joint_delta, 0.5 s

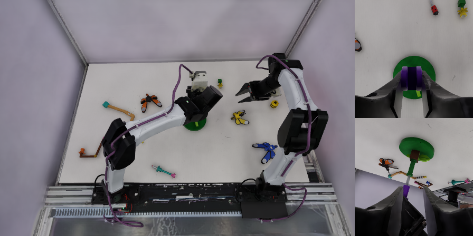R joints -6 107 97 -74 -25 71, 370 -237 183, 14 42 -90, -95 -21 -25, 30. L joints -56 112 97 -32 -46 -38, 363 -40 190, 85 2 -52, 1 -100 -1, 23. Camera -150 17 968, 48 2 -88, -1 -100 -3

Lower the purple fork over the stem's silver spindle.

L501497484524502501477
